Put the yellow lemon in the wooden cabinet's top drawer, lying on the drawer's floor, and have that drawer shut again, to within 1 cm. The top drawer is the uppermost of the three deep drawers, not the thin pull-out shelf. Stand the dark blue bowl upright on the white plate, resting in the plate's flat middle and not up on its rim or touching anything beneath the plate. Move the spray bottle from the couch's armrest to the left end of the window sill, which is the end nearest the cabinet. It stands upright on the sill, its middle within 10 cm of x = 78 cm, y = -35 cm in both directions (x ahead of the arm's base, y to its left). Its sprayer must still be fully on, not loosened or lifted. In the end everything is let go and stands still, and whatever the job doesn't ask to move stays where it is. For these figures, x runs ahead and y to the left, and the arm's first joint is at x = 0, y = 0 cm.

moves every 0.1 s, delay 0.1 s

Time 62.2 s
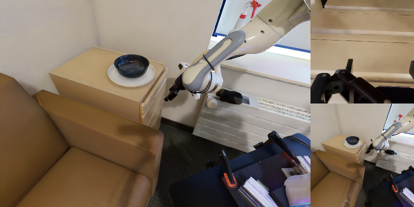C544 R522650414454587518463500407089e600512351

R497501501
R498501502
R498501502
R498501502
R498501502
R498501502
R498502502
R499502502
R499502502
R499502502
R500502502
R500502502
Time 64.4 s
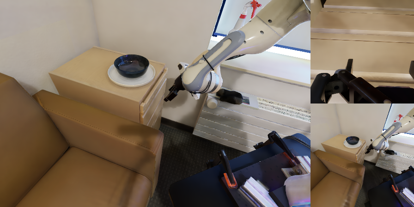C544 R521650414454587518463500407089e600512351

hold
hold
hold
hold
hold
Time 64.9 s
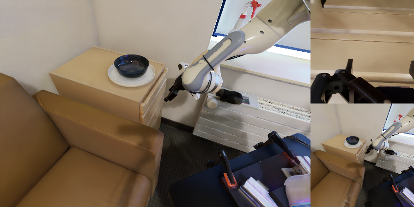C544 R521650414454587518463500407089e600512351

hold
hold
hold
hold
hold
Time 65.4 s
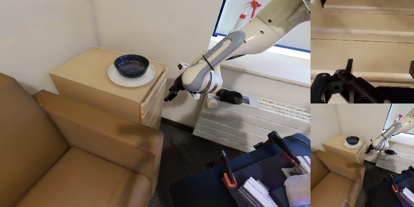C544 R521650414454587518463500407089e600512351

done
